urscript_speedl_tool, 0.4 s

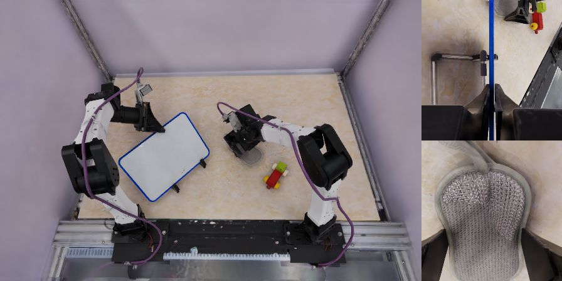R 95 937 502, -27 91 32, 76 0 65, 80. L -213 768 498, 85 49 20, 51 -65 -56, 5. Camera 956, -4 87 50, 100 4 0

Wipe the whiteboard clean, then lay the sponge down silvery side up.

speedl(in_tool([0.000, 0.000, 0.000, 0.00, 0.01, 0.00]), a=5) # right
rq_move(0) # right
speedl(in_tool([-0.001, 0.002, 0.002, -0.02, 0.00, 0.02]), a=5) # left
rq_move(128) # left
